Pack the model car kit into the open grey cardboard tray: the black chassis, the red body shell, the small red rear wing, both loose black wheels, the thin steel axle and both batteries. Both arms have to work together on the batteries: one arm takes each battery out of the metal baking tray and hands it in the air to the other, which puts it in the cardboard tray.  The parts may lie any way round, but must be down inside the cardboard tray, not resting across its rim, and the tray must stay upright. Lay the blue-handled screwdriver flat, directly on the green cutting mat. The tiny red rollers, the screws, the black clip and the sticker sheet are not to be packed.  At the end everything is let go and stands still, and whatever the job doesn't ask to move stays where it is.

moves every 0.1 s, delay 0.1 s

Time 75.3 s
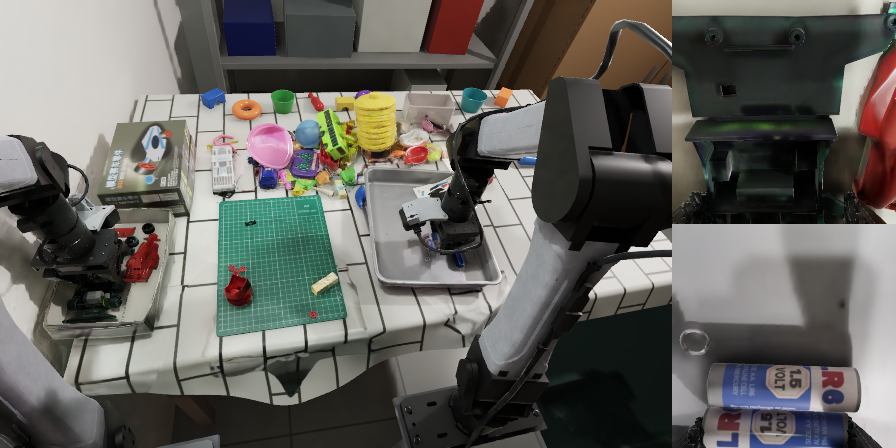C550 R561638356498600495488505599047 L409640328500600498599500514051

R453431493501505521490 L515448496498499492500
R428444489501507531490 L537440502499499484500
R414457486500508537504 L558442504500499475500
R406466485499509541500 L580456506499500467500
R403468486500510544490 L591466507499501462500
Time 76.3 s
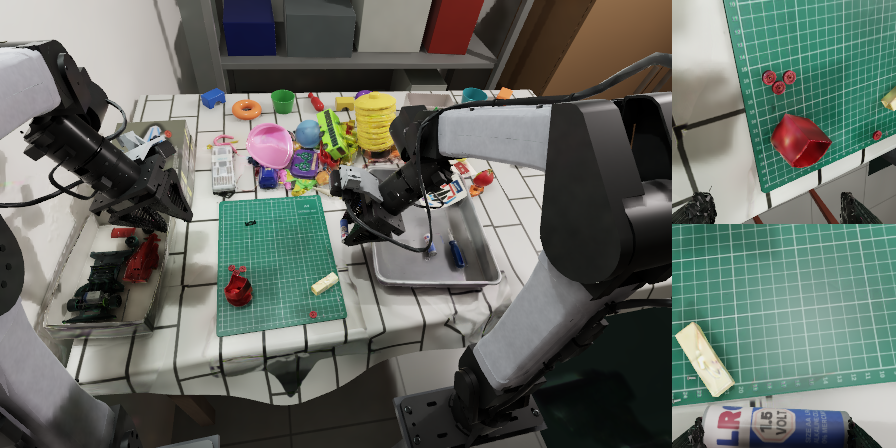C550 R505621343432573492494506600047 L454606337554584503584446505047

R430462501503506536504 L585482524500500464500
R450465508506505528500 L571501523501500474500
R467469509509503521490 L559519519500499482500
R480469510509502516490 L543530513498499489500
R487470508508500513504 L532530511498498493500
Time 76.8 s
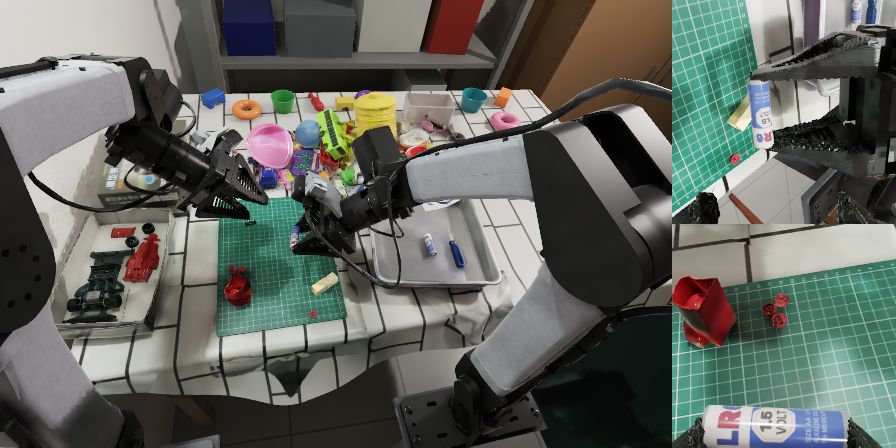C550 R489621340418557495499506600047 L480604340574568501567426503047

R490471506507499511500 L524524512500499495500
R491472504506499510490 L520523510500499495500
R492473503506499510490 L517520508499499496500
R492473503506498510504 L515520506499500496500
R494477502505498508500 L511518505498500497500
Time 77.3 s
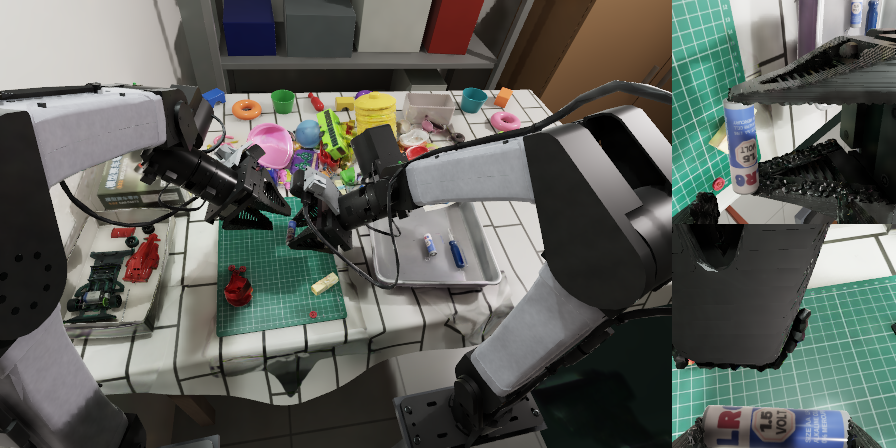C550 R488618342416554497499504600047 L486609340574567502567426503047

R496485501503499505490 L508518503498501497500
R498493501501500503490 L505517503498500498500
R499497501501500501504 L505517502497501498500
L505516503497501498500
R501501501500500499490 L505515503497501498500
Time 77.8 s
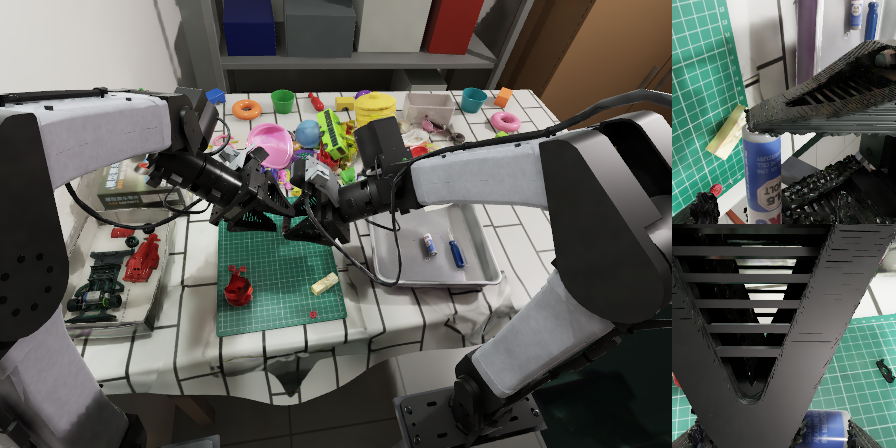C550 R486613342413549498498500600047 L487610341575567502567425503047

R501502500 L505515503498501498500
R501501500500500499504 L505514503498501498500
L504512502
R501502500500500499490 L503507501
L503502500
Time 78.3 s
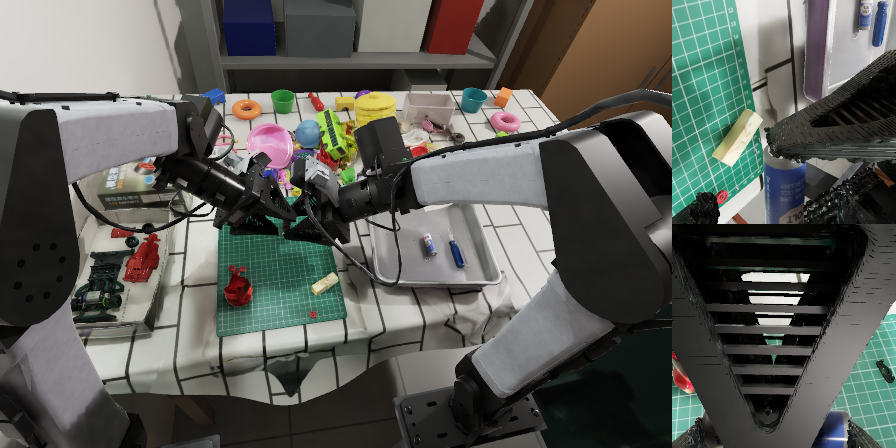C550 R486613342413549498498500600047 L488614341575567501567425504047

R501501500500500499504 L502499500
hold
R501501500500500499490
hold
R500501501500500500504
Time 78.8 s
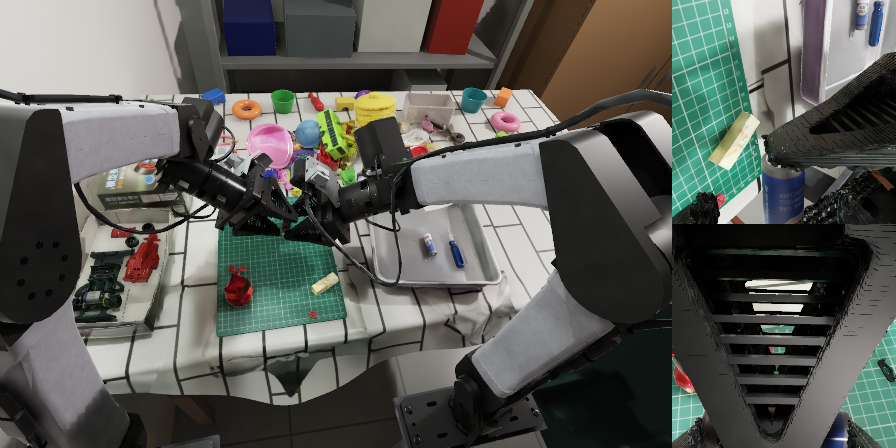C550 R486613342413549497497501600047 L489613341576565501565424503047

hold
R500500502500501500490
L500501500499499500460
R500500502500501500504 L500501500499499500460
L500500500500500500482
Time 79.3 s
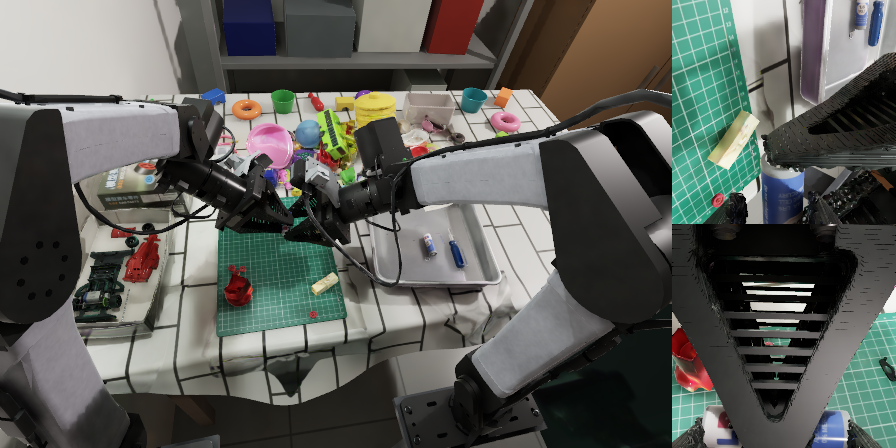C550 R486613342413549497497501600047 L489613341576565500564424504013

R500500501501500500490 L498501500501500501495
L498501500501500501495
R500500501501500500504 L499502500501500501495
R500500501500500500524 L498501500
R499500501500500500523
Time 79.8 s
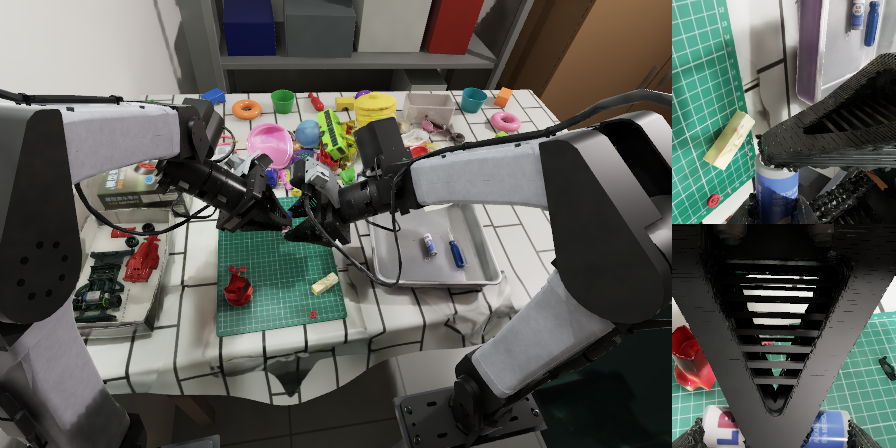C550 R487613342413549498497500600056 L489613341577564500564424504013

R499499501500500500514
R499499501
R500499501
hold
R508502502501499496500 L489501497501501505490
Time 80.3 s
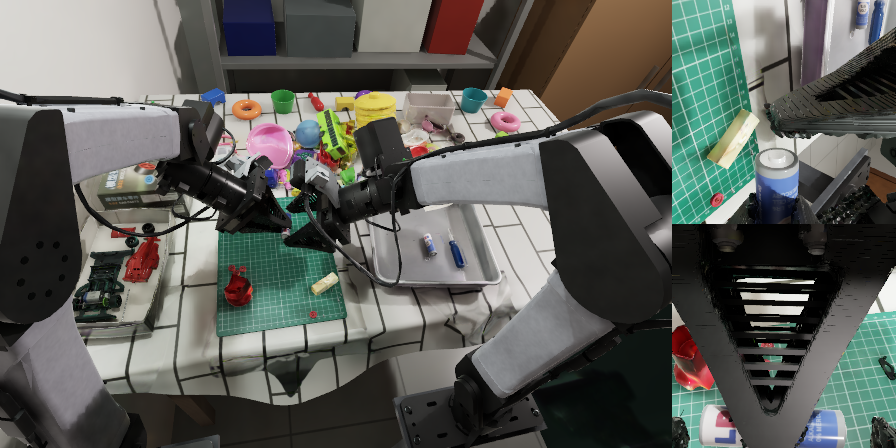C550 R487613342413549498497500600069 L489614341576565500565424505013

R517505503502499492500 L479504493500501510490
R542513504504496480500 L451509482499502522490
R566521506504495468500 L426511471498502532490
R585523504503492460500 L408507465498501538490
R594526496499489456500 L403502461498501541490
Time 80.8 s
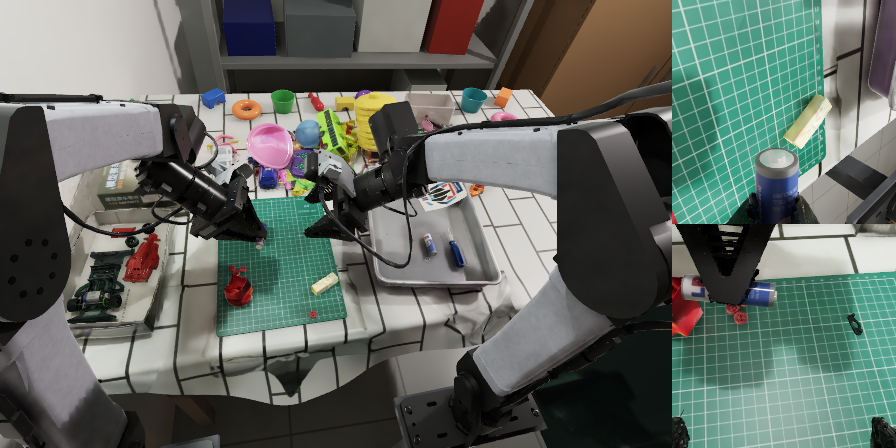C550 R500612349424565504496490599069 L471619337557582501582443504013

R598530489495488455500 L403502459497501542490
R599531486492488454500 L403505458495501542490
R598527488492488455500 L405510464496500541490
R597522493493489455500 L407512470499498540490
R592520498494491458500 L431523479500499530490
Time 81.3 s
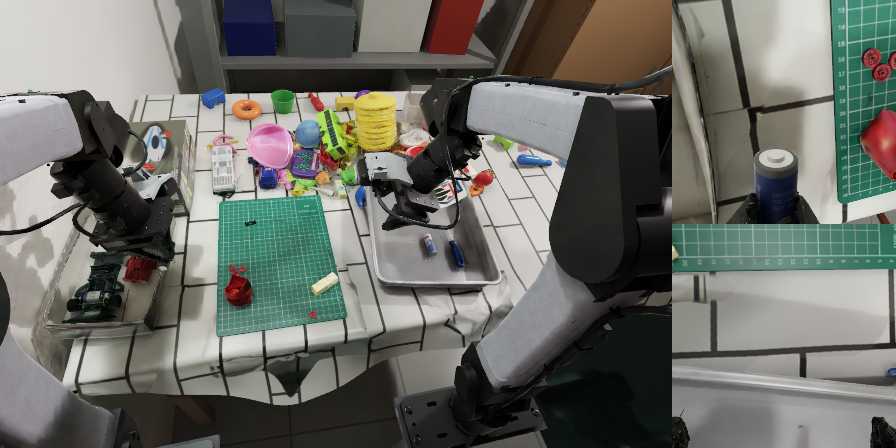C550 R534617355465593505484489598069 L436623325514599500599486508013

R587519500495493460500 L453532490503499521490
R569523499495495469500 L475533499503500512490
R552526499495497476500 L486530504504500507490
R529527494494498486500 L489524507503499505490
R513529488492499494500 L491523504502499503490
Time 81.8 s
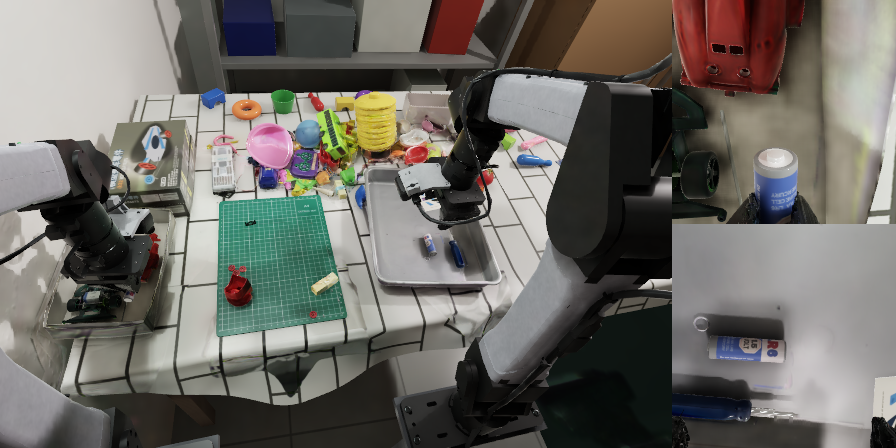C550 R556622360496600508478492597069 L427635321500600501600500507013

R507526484491500497500 L492519502
R506521484491500497500 L493516501
R506517486492500497500 L497512500499499501490
R506516486492500497500 L499510497498498500490
R506516485492500497500 L499507497497498500490
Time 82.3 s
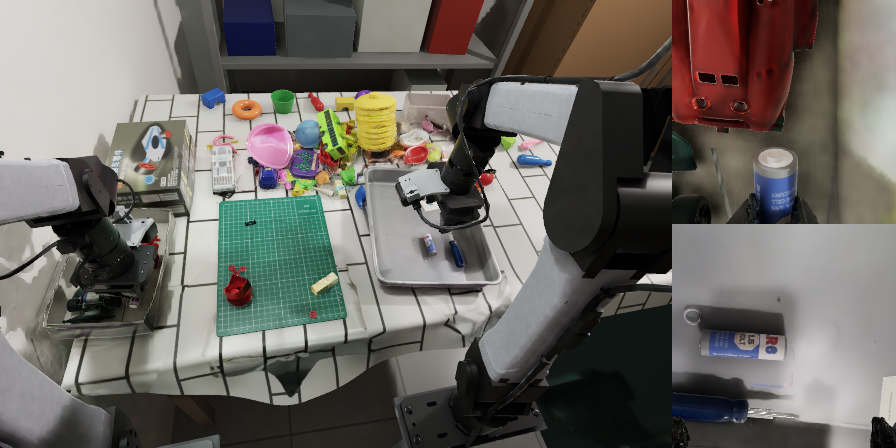C550 R556624360497600507478492597069 L427640321500600501600500507013

R506516485492500497500 L499505497
R506513486493500497500 L499504497
R505507491495500498500 L498503498
R503502494 L498502498
R502501496 L498502498
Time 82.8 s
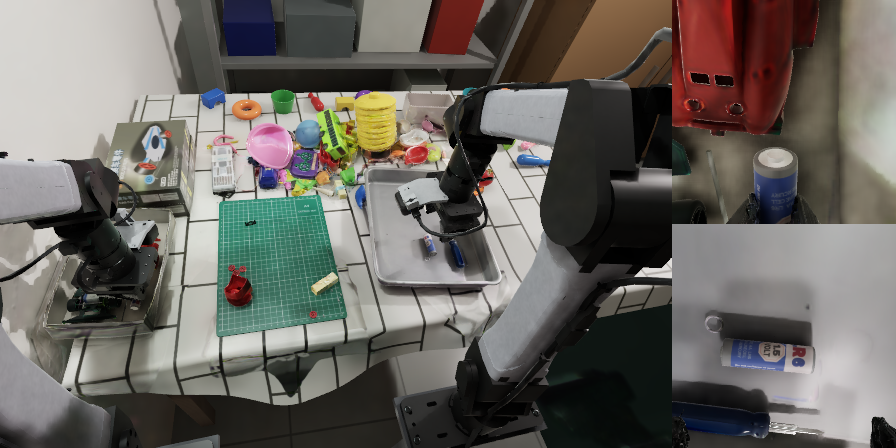C550 R557628357499600502478498598069 L427641321500600500600500507013

R501500496 L498502498
R500500496 L498501498
R500500496 L498500499
R500500497
R500500498
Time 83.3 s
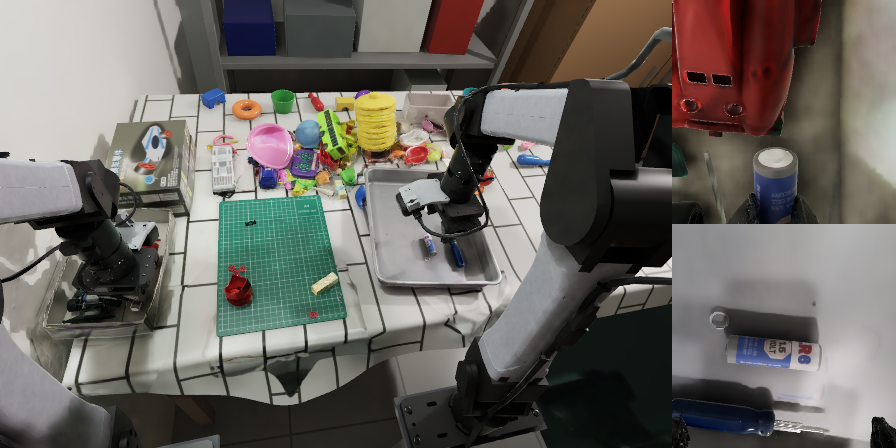C550 R557628356499600501478499598069 L427642321500600499600500508013

hold
hold
hold
hold
R500507502501503500500 L500500500500500500514
R500515504502505500500 L500500500500500500512
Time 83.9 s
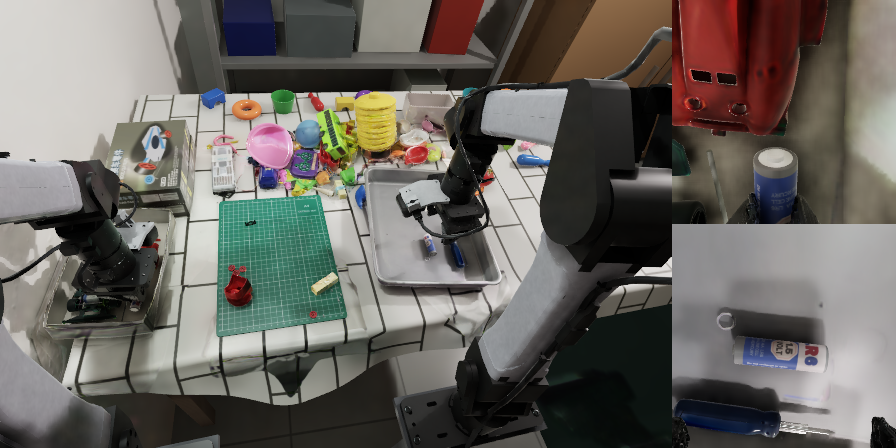C550 R557628356499600499478500598069 L427642321500600499600500509014

R500524506503505500500 L500500500500500500509
R500529511505505500500
R500525513506504500500
R500520514507503500500
R500514513507503500500
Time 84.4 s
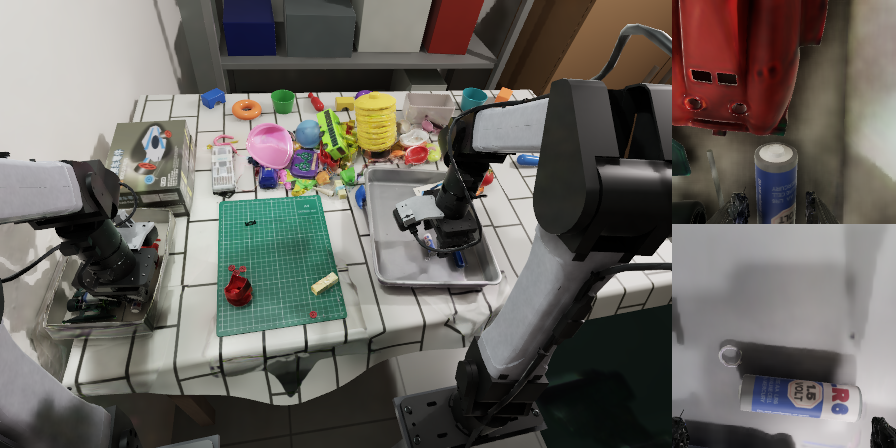C550 R558638354499600497480503598069 L427642321500600499600500509024

R500512512506503500500
R500510509504503500500
R500508506503503500500
R500505505503503500500
R500503505503503500500
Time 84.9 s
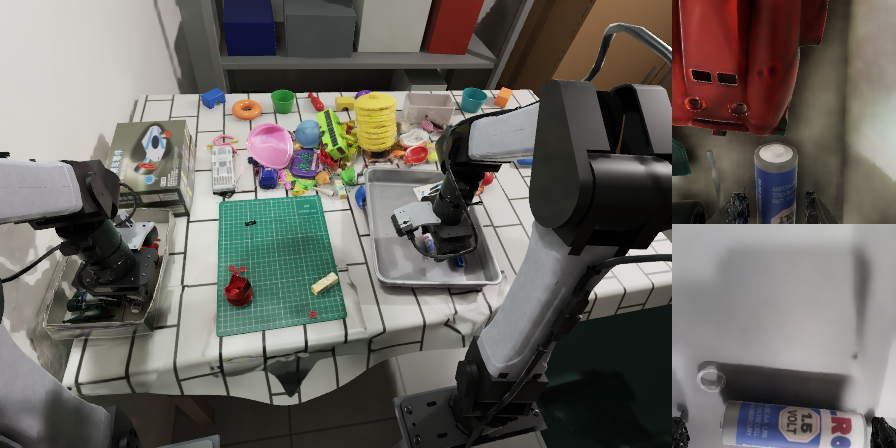C550 R558641354499600497480503598069 L427642321500600499600500509024

R500502507503503500500
R500501507503503500500
R500501507503502500500
R500501507504502500500
R500501507503502500500
R500501505503502500500
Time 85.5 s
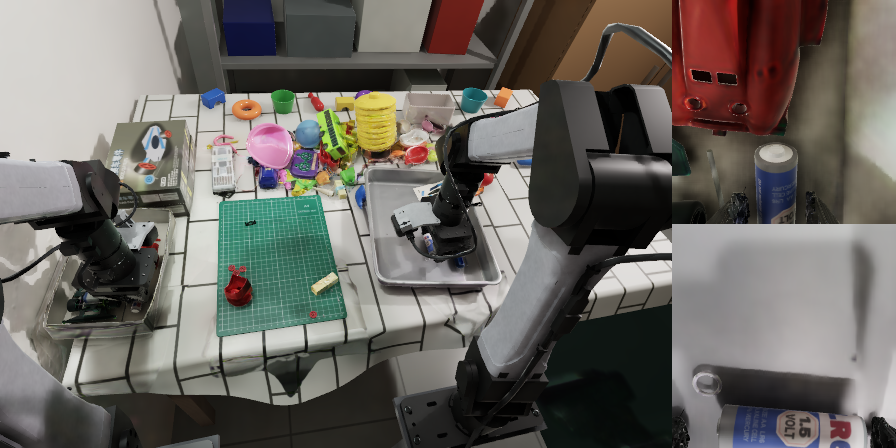C550 R558642355499600499481501598069 L427642321500600499600500509024

R500500503
hold
hold
hold
hold
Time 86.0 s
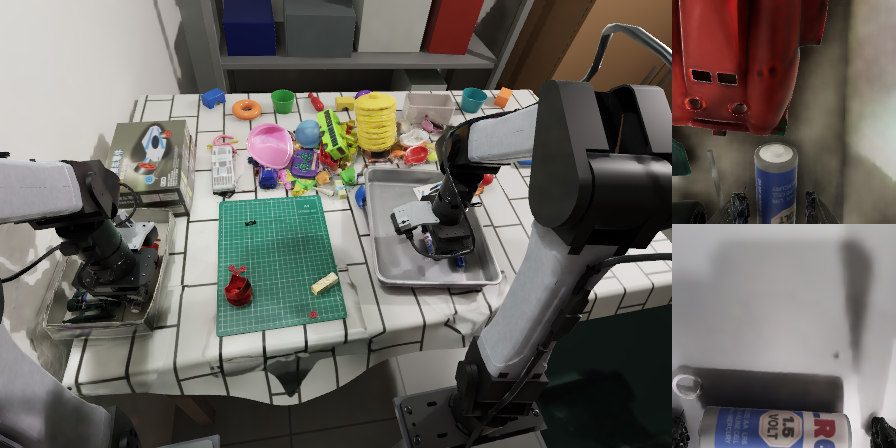C550 R558642356499600500483499598069 L427642321500600499600500509024

R499499499500500500471
R499499499500500500471
R500499500500500500485
R500499500500499500492
R499499500500499500492
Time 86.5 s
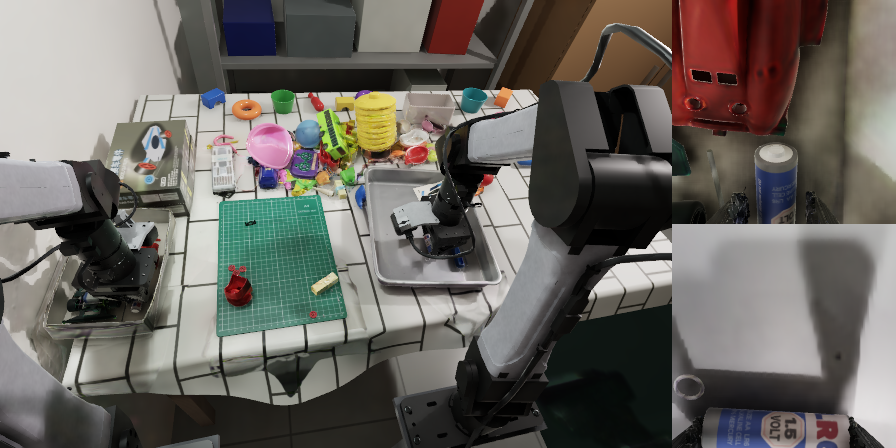C550 R558642356499600500483500599049 L427642321500600499600500509024

R499499500500499500492
R500492498499499500490
R500485496498499500490
R497466491496500502490
R494446488495501503490
R475434492498503512490 L501492498
R456432493499505521490 L502484495498500499500
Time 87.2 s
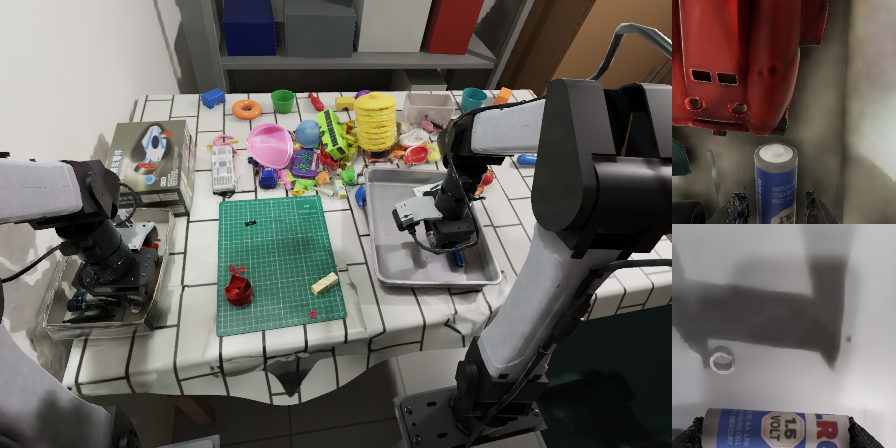C550 R557632355498600498484501599049 L427642320500600499600500509024

R432448487497506531490 L509462494497500495500
R414461484496506537490 L516441494498500492500
R403469483496506542490 L535428504500499482500
R399470486498506545490 L554426509502499472500
R400471484497506547490 L574437516501500462500
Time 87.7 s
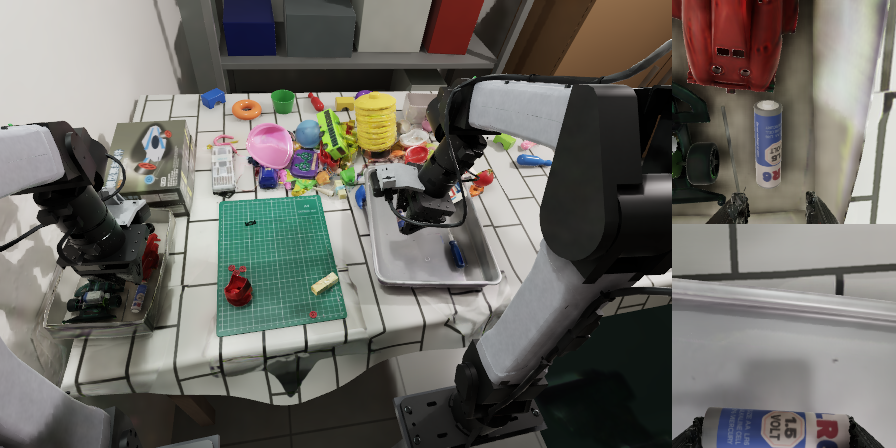C550 R531621351462593497490499600049 L430624325509600500599491510024

R400469485497505547490 L589448519500502455500
R403467486498505546490 L596455523499502450522
R406465488498504545490 L597458526499502448522
R418466493500504541490 L592460529501502451512
R428466499502504536490 L587460533504502454500
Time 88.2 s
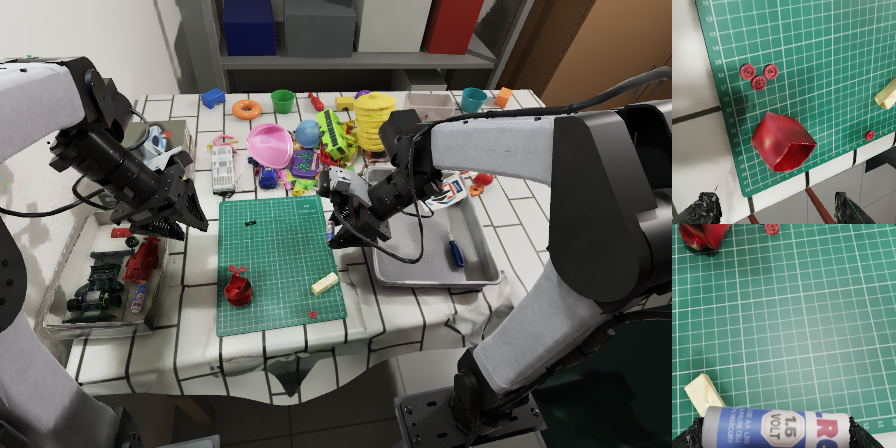C550 R499620341427568493496506600048 L460609336556583501583444507046

R449470504505502527490 L575478526504501466500
R464472505508500520490 L565495521504500476500
R477473507509499515490 L551506512504500485500
R484475504507498512490 L540513506503500490500
R487476502506497511490 L530510505503500493500
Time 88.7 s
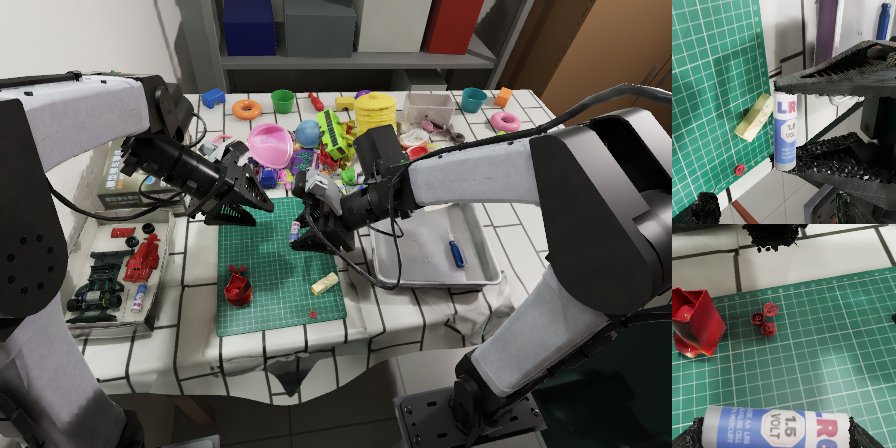C550 R489619341417556498501505600048 L481610341573568500568427506046

R488477501506496510490 L525506506504501494500
R489478499506495509490 L521503505504501494500
R490479498505495508490 L519503503503502495500
R491481498505496507490 L514504499502502495500
R494486499503497505490 L511503498501502496500
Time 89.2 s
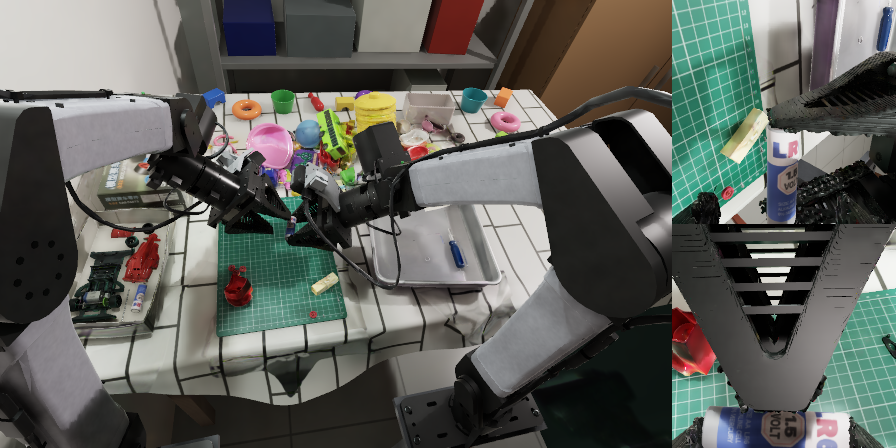C550 R487615342414551498499502600048 L486613342574568501567426506046

R496492500502498503490 L509502497501502496500
R499497501 L509500498502502496500
L509499499502502496500
R500500502 L509499499502502496500
R500500502 L509498499502503496500
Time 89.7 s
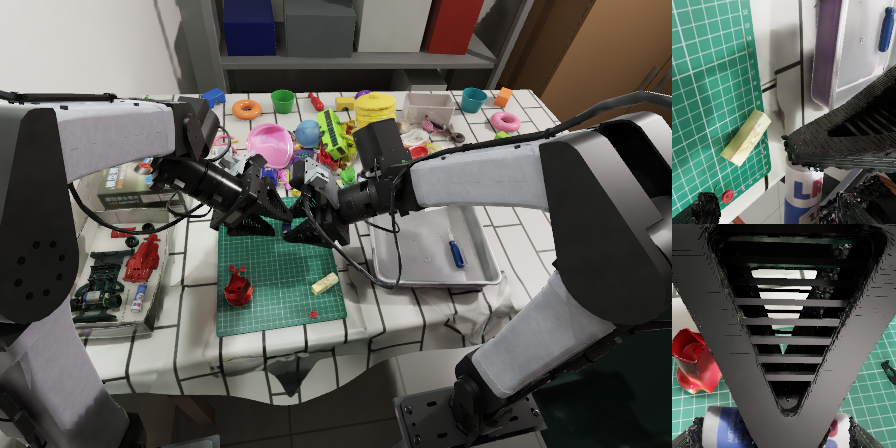C550 R486613341413548497497500600048 L486614342574568502567426506046

R500500502 L509498498502503496500
R500500502 L508498498501502496500
R500500502 L506498499501502496500
R500500502 L503497500501501497500
R500500502 L502498500
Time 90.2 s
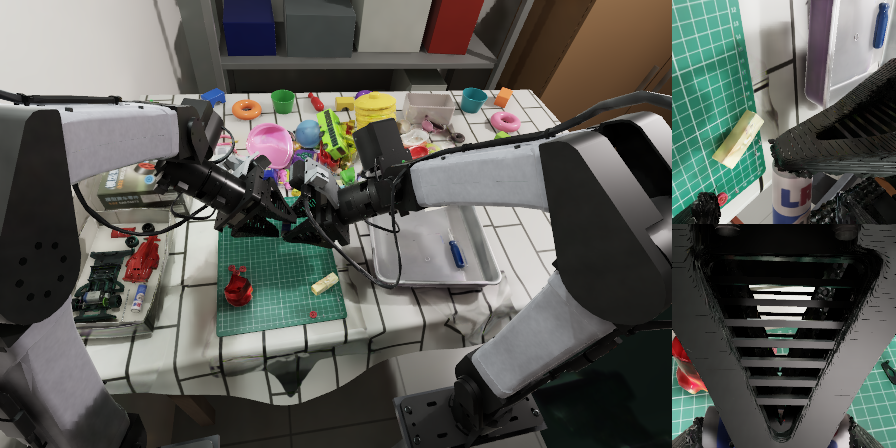C550 R486613341412548497497500600048 L488614341576566501565424505046

hold
hold
R501502501
R501502500
R501502500 L499500500500500501461
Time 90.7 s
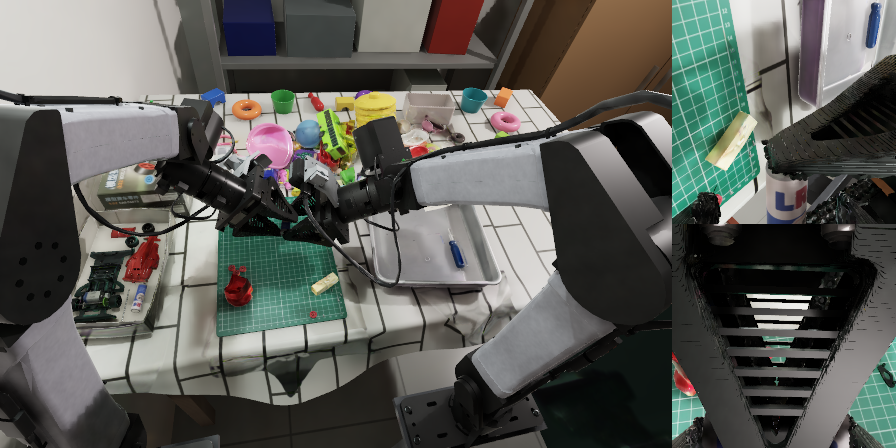C550 R486613342412548498497499600048 L489613341576565501565424504046

R501503500 L499500500500500501461
R501503500 L500500500500500500481
R501502500 L497502500500500502495
R500502500 L497502500500500502495
R500502499 L497502500500500502495
R500502500499500499523 L498502501
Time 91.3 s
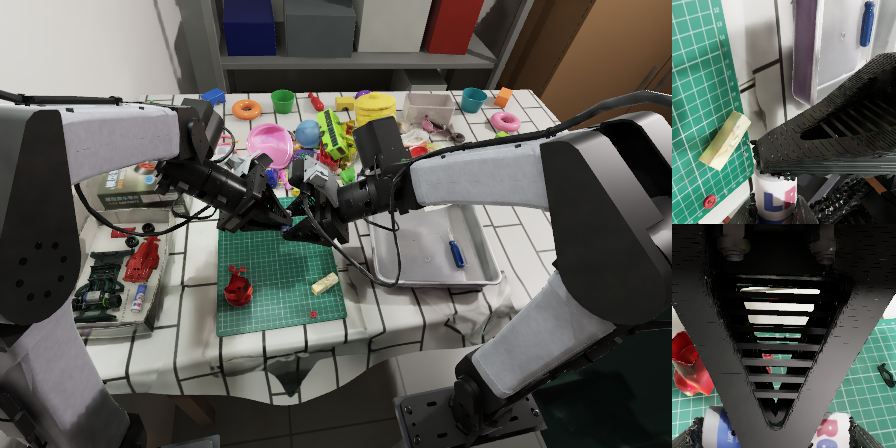C550 R486613341412548498497499600048 L489613341577563501563423504012

R501502500500501499523 L498502501
R501502500499501499515 L498501501
R501503500
R501503500
R501503500
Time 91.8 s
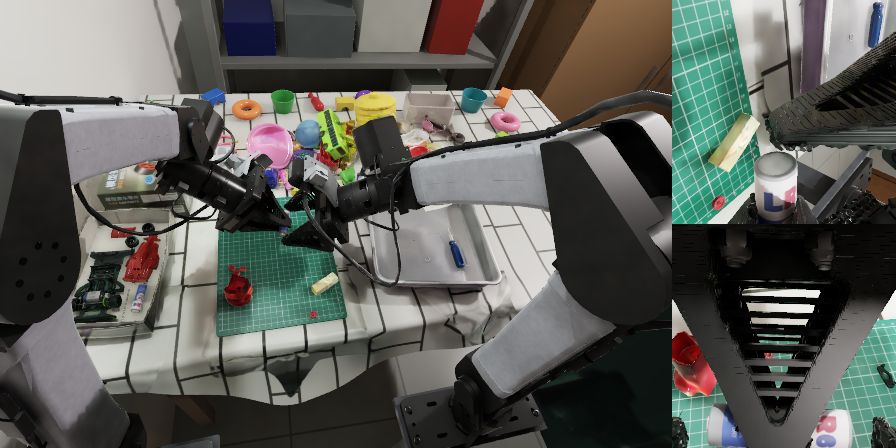C550 R486613342412548498497499600070 L489614341576565501565424503012

R510505501497505496500 L491501499502504503490
R518508502494509493500 L481504498505508507490
R542513503486521485500 L456508496510520518490
R564516504480532478500 L432510495515530526490
R580514502477539474500 L416509498520537530490
